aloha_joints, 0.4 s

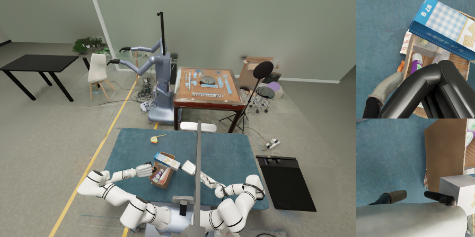R joints 37 -84 17 -109 -85 42 -52, 323 -3 179, 12 32 -94, 33 88 35, 33, tips -6 97 117, -26 126 142, -27 78 76, -41 81 68, -55 74 64. L joints -30 -54 -1 -81 138 89 35, 299 243 241, 43 -23 -87, -1 -97 25, 34, tips 7 91 121, 32 120 145, 26 76 79, 40 79 71, 54 82 57. Camera -103 23 1252, 67 4 -74, 7 -100 1
[-0.521, -0.944, -0.015, -1.417, 2.401, 1.546, 0.613, 0.32, 0.007, 0.091, 0.121, 0.032, 0.120, 0.145, 0.026, 0.076, 0.079, 0.040, 0.079, 0.071, 0.054, 0.082, 0.057, 0.647, -1.460, 0.303, -1.910, -1.486, 0.742, -0.901, 0.31, -0.006, 0.097, 0.117, -0.026, 0.126, 0.142, -0.027, 0.078, 0.076, -0.041, 0.081, 0.068, -0.055, 0.074, 0.064]

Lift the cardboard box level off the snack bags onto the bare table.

[-0.521, -0.944, -0.015, -1.417, 2.401, 1.546, 0.613, 0.38, 0.007, 0.091, 0.121, 0.032, 0.120, 0.145, 0.026, 0.076, 0.079, 0.040, 0.079, 0.071, 0.054, 0.082, 0.057, 0.656, -1.438, 0.305, -1.882, -1.523, 0.741, -0.834, 0.36, -0.006, 0.097, 0.117, -0.026, 0.125, 0.142, -0.027, 0.078, 0.076, -0.041, 0.081, 0.068, -0.055, 0.074, 0.064]
